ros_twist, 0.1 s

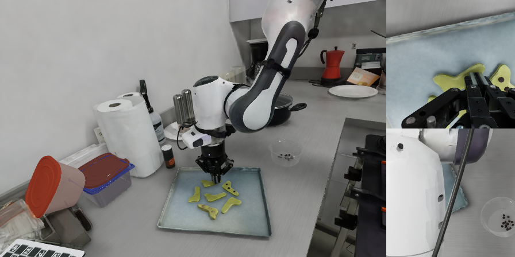R 560 180 21, -1 0 -100, -96 -29 0, 6. Camera 251 594 488, 60 -66 -45, -77 -62 -13

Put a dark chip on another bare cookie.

twist: {linear: {x: 0.012, y: 0.007, z: -0.014}, angular: {x: 0.00, y: 0.00, z: -0.03}}
gripper: {position: 0.002}
